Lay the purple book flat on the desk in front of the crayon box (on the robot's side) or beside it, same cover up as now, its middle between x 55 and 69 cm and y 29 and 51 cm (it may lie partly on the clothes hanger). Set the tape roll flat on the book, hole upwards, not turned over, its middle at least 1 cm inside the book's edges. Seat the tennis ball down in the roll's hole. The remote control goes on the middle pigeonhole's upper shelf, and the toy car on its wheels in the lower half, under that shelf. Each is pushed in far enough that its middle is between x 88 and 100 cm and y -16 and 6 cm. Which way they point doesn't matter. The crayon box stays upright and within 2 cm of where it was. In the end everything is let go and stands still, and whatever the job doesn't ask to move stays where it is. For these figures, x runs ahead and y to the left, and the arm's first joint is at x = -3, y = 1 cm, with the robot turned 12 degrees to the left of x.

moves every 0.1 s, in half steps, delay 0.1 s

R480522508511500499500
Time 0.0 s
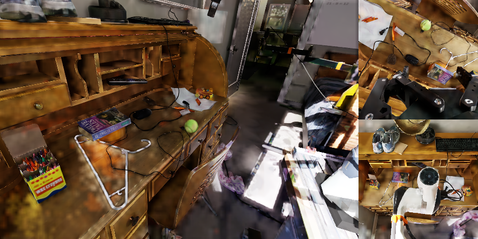C529 R523496414478596516485513402084e631432328

R462542519524502498500
R450554523530502498500
R441564524535502497500
R440568528537502498500
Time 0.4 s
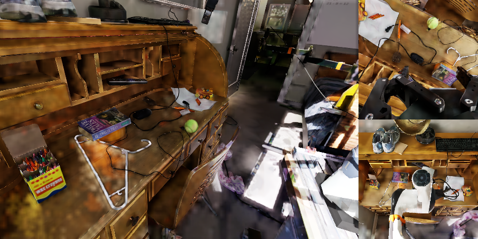C529 R518501416479594526485523404084e629432329

R445562530534502499500
R447562532536500500500
R445562536536500500500
R448558533534500501500
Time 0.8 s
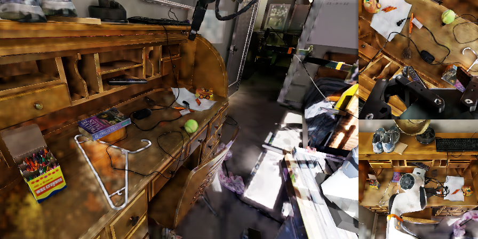C529 R510511420481588543486541410084e622432331

R446560534535498502500
R443562535535496502500
R446558534533496503500
R444562534533494503493
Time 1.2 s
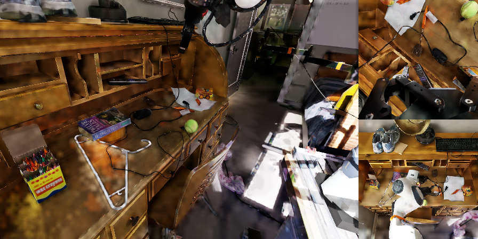C529 R502520424481579558488557419084e613433334

R438562538533492503493
R438554538531492502494
R432556542531490502495
R429558545533488503495
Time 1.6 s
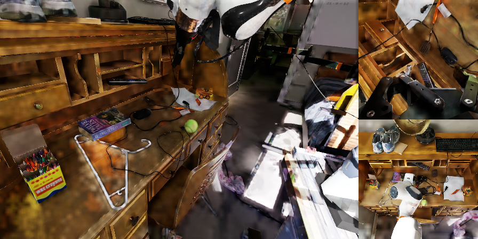C529 R496530428479568570492570430076e604436338

R432554542530488504500
R431558542530484504495
R430560543533482503495
R439550542529484502495
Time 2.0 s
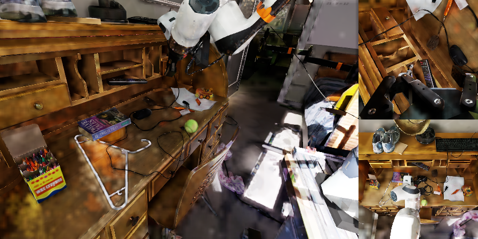C529 R489540433473556578497581441068e593440344

R439552547531482502493
R437554548533480503493
R444544544529482502493
R442550546529482502492
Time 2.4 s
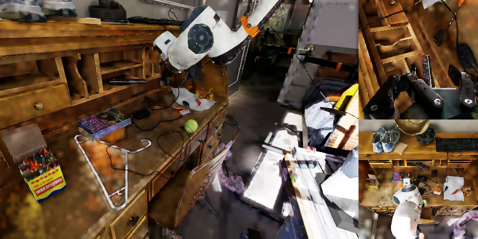C529 R482549438465544583503589454060e583446348

R439552549531480502494
R442546546528482503495
R440550551528484503500
R439546553527484503500
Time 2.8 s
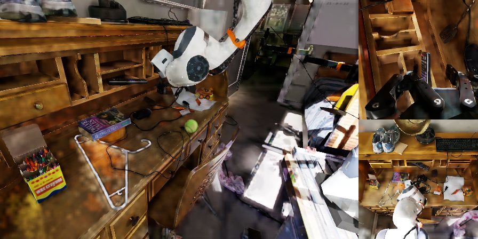C529 R476557443457532585507594468053e575454352

R441542554525486502500
R453530543518490502500
R458522541514492503496
R462514538511494504500
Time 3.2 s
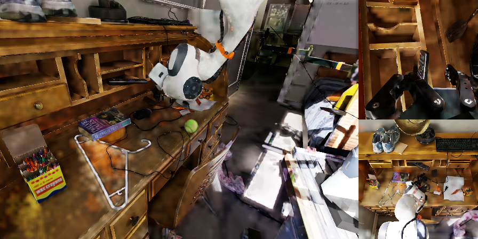C529 R471564449452524585509597478053e568462355

R466508537511494504500
R471506534509496503500
R475508529508496503500
R478506526507496505500
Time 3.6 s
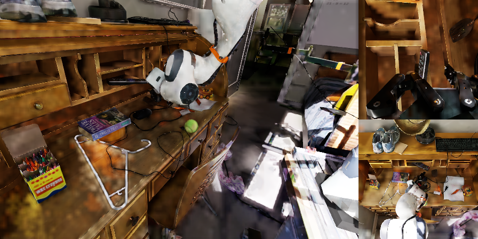C529 R467566453450520585510598483049e565467357

R480506527507496505500
R482506528507496505500
R483504526505498504500
R485502520505498504500
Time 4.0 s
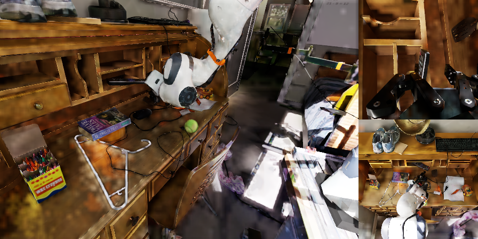C529 R465568455449517584510599486049e563470359

R488498515
R490496511
R492496510
R492494510
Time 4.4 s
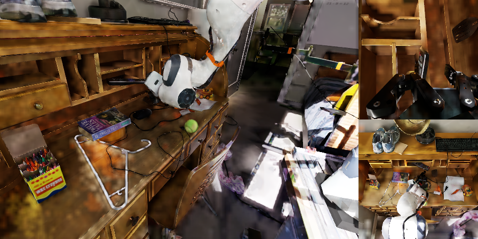C529 R464569456449516584510599487049e562471359

R495496509
R497498508
R499500504
hold
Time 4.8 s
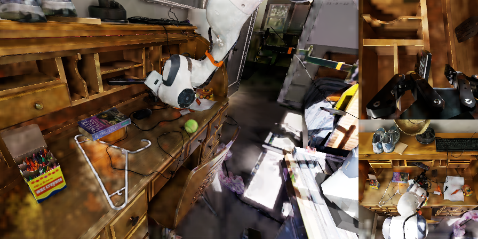C529 R463568458448515584508599488049e562472360

hold
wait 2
R488500517506498513500
R477502536514494526500
R470508551514494526500
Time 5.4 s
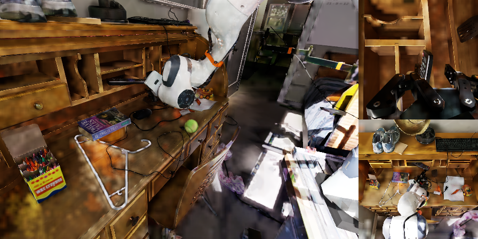C529 R463567459447511584505599490049e562474360

R466516556509496518500
R468514550505498510500
R466504543502500505500e482552511
R469500536e482542504
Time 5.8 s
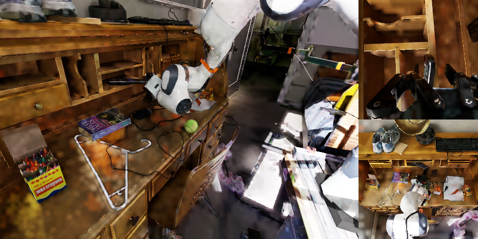C529 R460568465445502583496600495049e559481364

R474502525
R481504519
R484506516
R488506511
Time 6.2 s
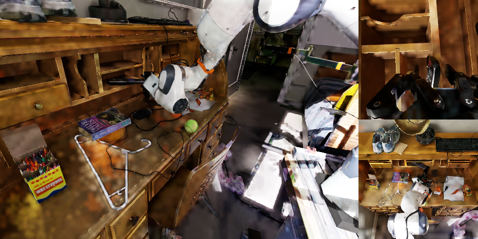C529 R456568470444499583494600497049e558485365

R494506506
R497508503
R499508502
R499506502496502499460
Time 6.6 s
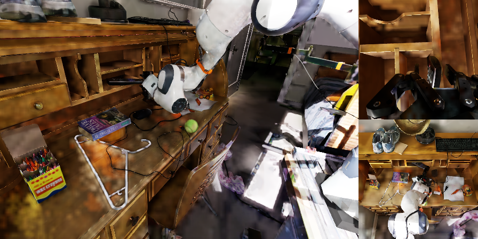C529 R455568471444499583494600498049e557487365

R499506502496502499460
R499504502496502499460
R500502500498500499464
R501502498498500499473
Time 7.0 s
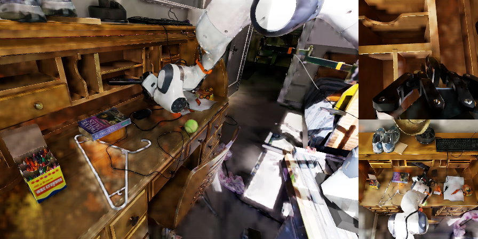C529 R455568471445500583494600496023e557487365

R501502498500500500482
R501502498500500500482
R501502498500500500482
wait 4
R506490496
R511480493
R511480493e500478481
R511480493e500478483
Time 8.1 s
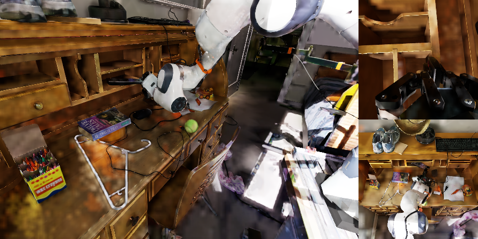C529 R455568471444500583495600496019e557487364

R511480493
R510480495
R511482498
R513482500
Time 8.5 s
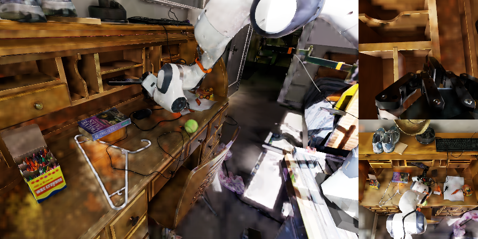C529 R455568470444500583495600496018e556487363

R511482499
R510484497
R506488496
R503494497
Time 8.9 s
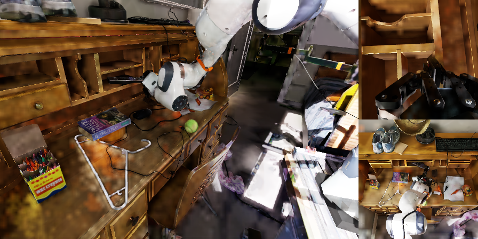C529 R456566471444500583495600496018e557485363

hold
hold
R498504499
hold
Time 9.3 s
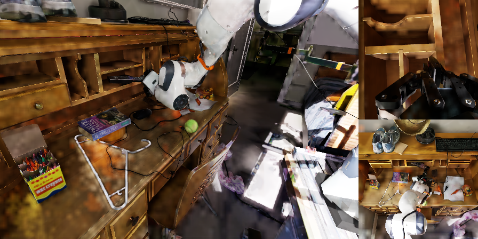C529 R457566470445501583495600495018e557484362

hold
R497500501
R496500501
R497500501
R497500501
hold
R497500501
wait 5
R524502487500510500490
R552502473500520500490
R567502464501526498490
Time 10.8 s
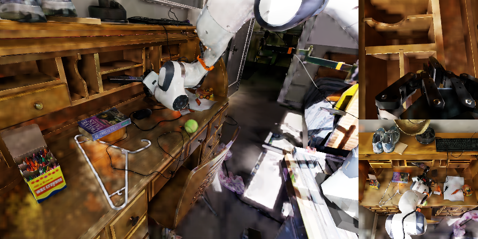C529 R457565470445500584494600496018e557484362

R583496450499528496490
R593488445500532494490
R594482448498530493490
R599480445498532493490
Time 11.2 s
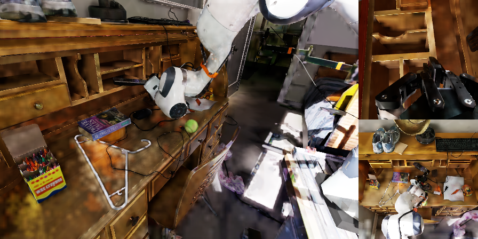C529 R466568465458499591492600498018e556480358

R604480445498532495490
R599480447498530495490
R599470447498532493490
R598458449498534493490
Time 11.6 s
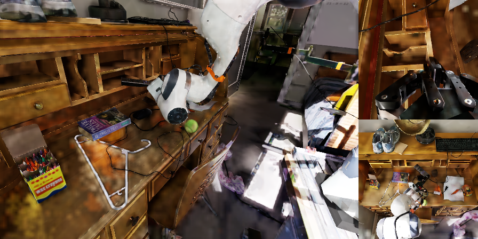C529 R478567458473499596492600498018e558474353

R587456456498532495490
R566424468498528495490
R550396479498526495490
R522378499498524495490
